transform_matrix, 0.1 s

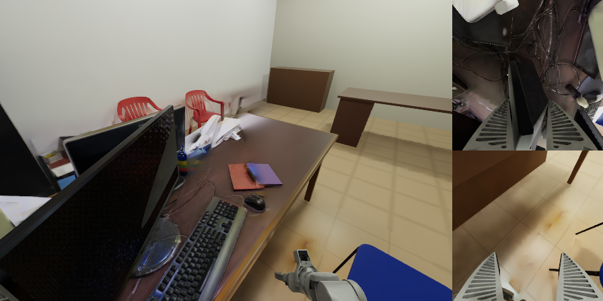R 448 -245 -173, 52 -3 -85, -1 -100 3, 119. L 264 552 169, 46 -16 -87, 62 76 20, 69. Base. Camera 46 27 670, 86 0 -50, 0 -100 0
right matrix: 0.854 -0.005 0.521 0.448 0.010 -1.000 -0.027 -0.245 0.521 0.028 -0.853 -0.173; gripper: 0.119
left matrix: -0.629 0.624 0.464 0.264 0.635 0.756 -0.156 0.552 -0.448 0.196 -0.872 0.169; gripper: 0.069
base: 0.000 0.000 0.000

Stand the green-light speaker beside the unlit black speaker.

left matrix: -0.634 0.625 0.455 0.261 0.636 0.757 -0.153 0.556 -0.440 0.193 -0.877 0.162; gripper: 0.063
